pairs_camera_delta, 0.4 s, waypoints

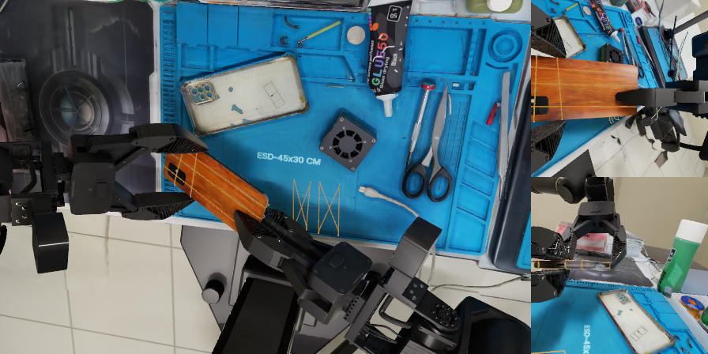R -26 48 655, -77 -53 35, 58 -36 73, 8. L -84 -5 680, 90 -2 44, -27 77 58, 77. Camera 702, -19 31 -93

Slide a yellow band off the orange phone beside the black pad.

R: position x=+0 y=+0 z=-1 rotation rx=+0.9 ry=+0.3 rz=-0.5 grip=-8 | L: position x=-60 y=-37 z=+34 rotation rx=-2.7 ry=+1.9 rz=+0.4 grip=-5
